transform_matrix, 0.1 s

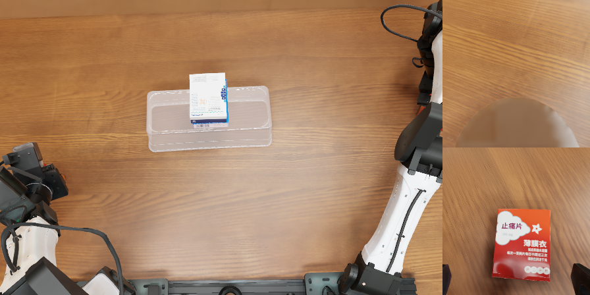R 430 -518 104, -17 -56 -81, -89 45 -12, 96. L 276 426 81, 69 22 -69, 31 -95 0, 28. Camera 30 31 907, 33 -1 -94, -3 -100 0
right matrix: -0.428 -0.887 -0.175 0.430 -0.698 0.447 -0.559 -0.518 0.574 -0.117 -0.811 0.104; gripper: 0.096
left matrix: 0.652 0.310 0.692 0.276 0.214 -0.951 0.224 0.426 0.727 0.001 -0.687 0.081; gripper: 0.028

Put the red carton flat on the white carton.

right matrix: -0.465 -0.861 -0.204 0.429 -0.664 0.492 -0.562 -0.537 0.585 -0.126 -0.801 0.097
left matrix: 0.653 0.310 0.691 0.276 0.215 -0.951 0.224 0.426 0.726 0.002 -0.687 0.081; gripper: 0.025
